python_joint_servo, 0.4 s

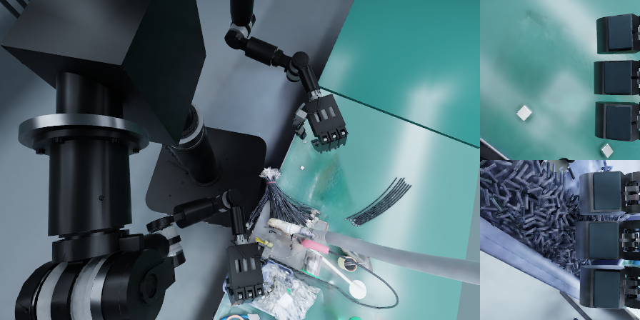R joints 98 -92 -103 -37 88 -107 -66, 315 -451 14, -12 -19 -98, 30 93 -21, 13, tips -114 -72 124, -90 -88 119, -67 -106 120, -45 -125 113. L joints -82 -77 -96 92 -87 -46 -84, 453 88 103, 0 12 -99, 92 -38 -5, 31, tips -112 68 129, -101 102 127, -78 123 128, -54 140 120. Torso joints 42. Base. Camera 253 -315 920, -6 31 -95, 98 19 0
right.servo_j([1.718, -1.599, -1.793, -0.646, 1.540, -1.873, -1.160])
right.gripper.move(0.013)
right.move_thumb(-0.114, -0.072, 0.124)
right.move_index(-0.090, -0.088, 0.119)
right.move_middle(-0.067, -0.106, 0.120)
right.move_ring(-0.045, -0.125, 0.113)
left.servo_j([-1.424, -1.346, -1.679, 1.606, -1.527, -0.805, -1.458])
left.gripper.move(0.031)
left.move_thumb(-0.112, 0.068, 0.129)
left.move_index(-0.101, 0.102, 0.127)
left.move_middle(-0.078, 0.123, 0.128)
left.move_ring(-0.054, 0.140, 0.120)
torso.move(0.042)
base.move(0.000, 0.000, 0.000)

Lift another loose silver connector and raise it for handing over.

right.servo_j([1.723, -1.599, -1.793, -0.631, 1.543, -1.872, -1.149])
right.move_index(-0.091, -0.088, 0.119)
left.gripper.move(0.030)
left.move_index(-0.100, 0.102, 0.127)
left.move_middle(-0.078, 0.122, 0.128)
